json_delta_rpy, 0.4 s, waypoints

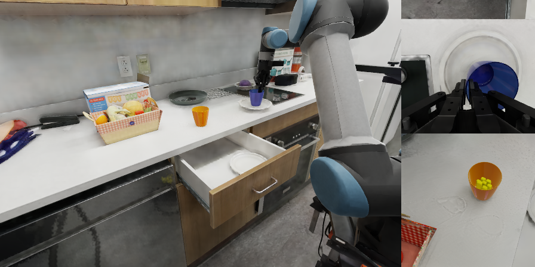R 579 -509 292, 3 10 -99, 28 95 10, 5. Camera 148 513 583, 58 -67 -45, -77 -63 -5

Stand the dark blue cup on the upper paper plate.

{"arm": {"position": {"x": 0.0, "y": 0.0, "z": -2.0}, "rotation": {"roll": 0.5, "pitch": 0.0, "yaw": -0.2}, "grip": 0.25}}
